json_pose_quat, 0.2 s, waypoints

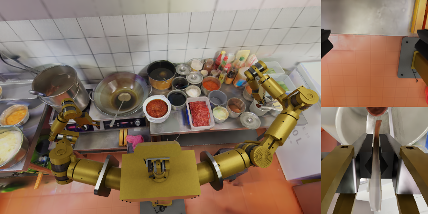R 433 -773 384, -6 -62 -78, 92 -34 21, 7. L 359 483 276, 2 -1 -100, 3 -100 1, 91. Camera -181 -10 1428, 52 -1 -85, -5 -100 -2
{"right": {"position": [0.433, -0.773, 0.384], "rotation": [0.260, 0.795, 0.510, -0.203], "gripper": 0.007}, "left": {"position": [0.359, 0.483, 0.276], "rotation": [0.004, 1.000, 0.013, 0.010], "gripper": 0.091}}

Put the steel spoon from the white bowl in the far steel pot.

{"right": {"position": [0.432, -0.773, 0.376], "rotation": [0.260, 0.794, 0.510, -0.205], "gripper": 0.000}, "left": {"rotation": [0.005, 1.000, 0.013, 0.010]}}
